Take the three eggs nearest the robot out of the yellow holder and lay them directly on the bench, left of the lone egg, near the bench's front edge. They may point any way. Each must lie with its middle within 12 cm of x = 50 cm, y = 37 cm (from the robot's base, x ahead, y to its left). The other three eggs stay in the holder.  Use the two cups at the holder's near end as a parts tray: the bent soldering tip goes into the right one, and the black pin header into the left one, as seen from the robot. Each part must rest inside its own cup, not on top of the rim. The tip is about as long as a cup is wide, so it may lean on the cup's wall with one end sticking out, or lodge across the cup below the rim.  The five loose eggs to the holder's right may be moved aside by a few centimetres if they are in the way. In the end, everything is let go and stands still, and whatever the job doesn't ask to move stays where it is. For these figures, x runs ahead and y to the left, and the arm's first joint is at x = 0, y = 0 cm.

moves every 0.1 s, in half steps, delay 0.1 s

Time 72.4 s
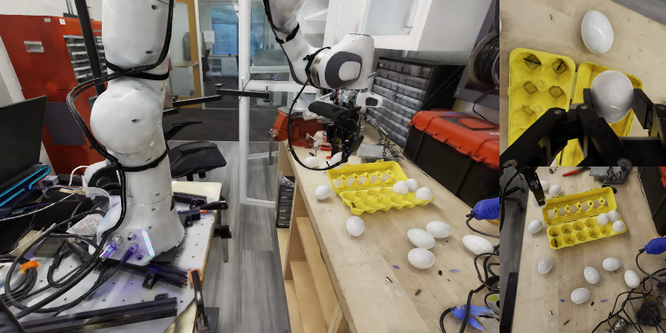C528 R571583424501600497461503592044e479459379

R451488579495504520490
R467490574497504516490
R482498585497504516490
R492508590497504518490
R495514602495504522490
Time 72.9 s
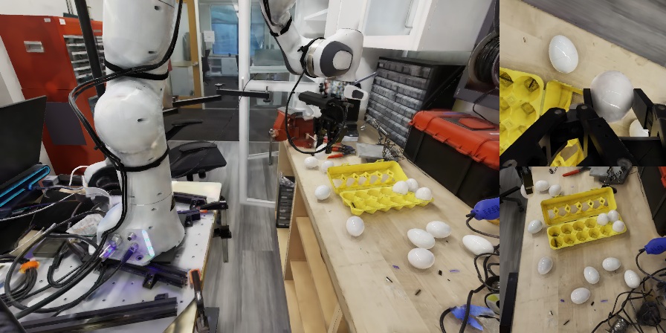C528 R563581435491599493459503591044e480460382

R502516592497504518490
R507542583495504520490
R509566571495504522490
R510584565492502526490
R513572553495504520490
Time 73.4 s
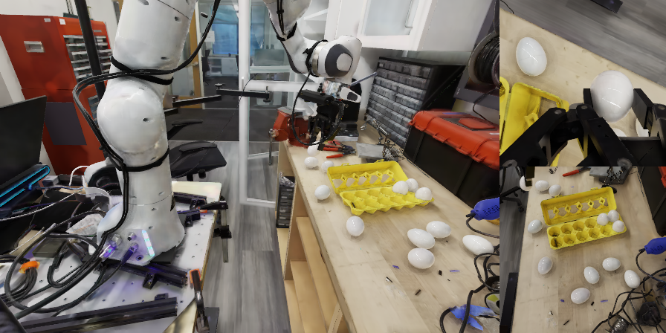C528 R560588447476596486456502590044e490470389

R517576543497504518490
R518572531497504514490
R516566525497504512490
R515560521497504510490
R515548521497502508490
